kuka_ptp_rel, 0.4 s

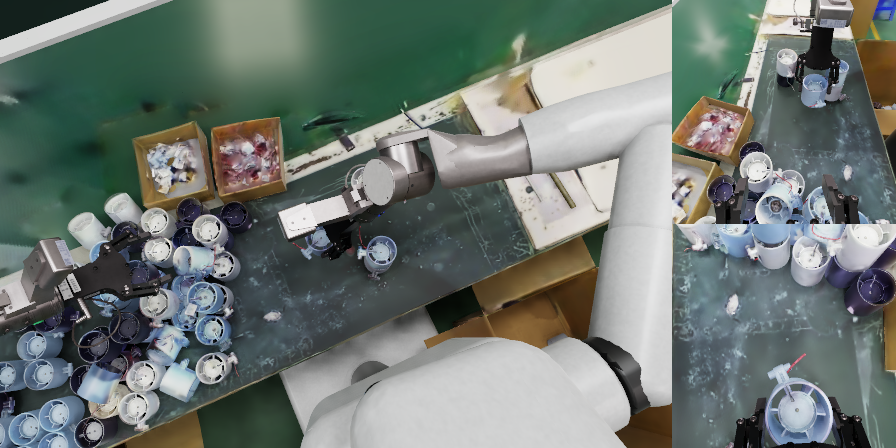R joints 92 40 -113 -114 67 40 16, 330 -2 123, 3 47 -88, 100 -7 0, 56. L joints -122 82 139 -93 -63 -10 -68, 380 260 245, 10 -86 -50, -99 -11 -1, 70. Camera 152 48 983, 21 -9 -97, -40 -91 0

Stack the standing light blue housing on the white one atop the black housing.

R: PTP_REL {A1 11.13, A2 5.06, A3 -1.16, A4 0.24, A5 -4.45, A6 3.88, A7 13.12}
R: GRIP(40.4)
L: GRIP(70.2)
